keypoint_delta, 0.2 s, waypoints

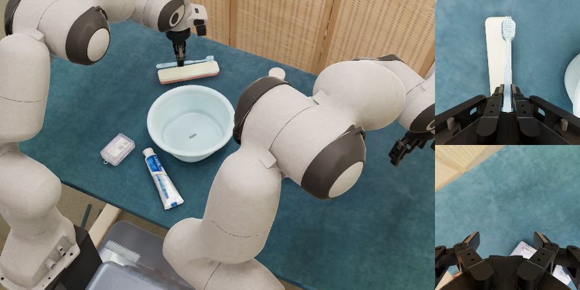R 478 1053 699, 0 100 0, -81 0 -58, 85. L -114 1165 1127, 0 100 -2, 18 -2 -98, 10. Camera 1256, 0 82 57, 100 0 0

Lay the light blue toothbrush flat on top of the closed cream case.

R500500500500500500500500500 L508536513499500514501499493
